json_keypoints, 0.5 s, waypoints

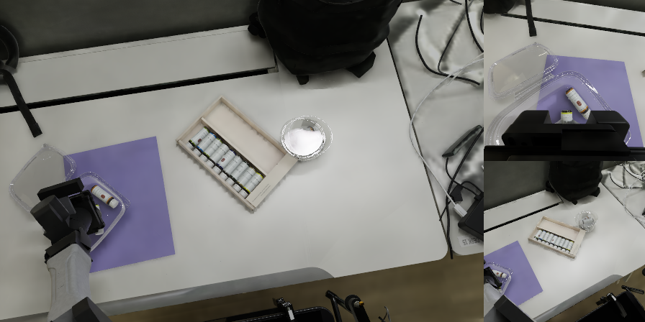R 473 182 33, 61 2 -79, 11 -99 6, 20. Camera 251 -164 1089, 27 -5 -96, -18 -98 0
{"arm": {"points": [399.2, 178.9, 128.2, 470.6, 201.5, 32.2, 475.2, 161.6, 34.7]}}

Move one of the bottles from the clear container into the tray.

{"arm": {"points": [411.9, 158.5, 230.5, 488.0, 179.2, 138.5, 491.6, 145.8, 140.1]}}
